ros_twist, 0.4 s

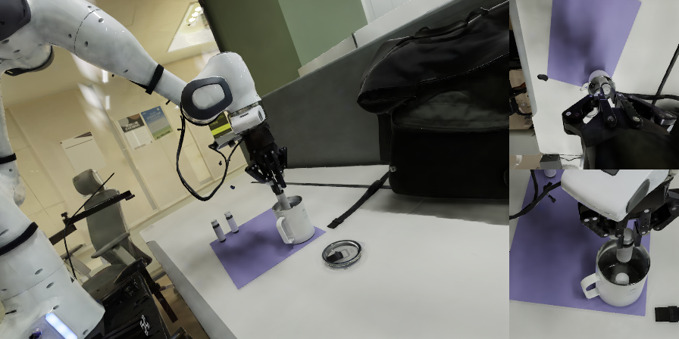R 544 -146 151, 1 0 -100, 100 7 1, 21. Camera 189 -700 352, 48 85 -20, 76 -52 -39

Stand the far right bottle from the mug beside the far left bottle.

twist: {linear: {x: -0.004, y: 0.229, z: 0.038}, angular: {x: 0.00, y: 0.00, z: 0.00}}
gripper: {position: 0.000}
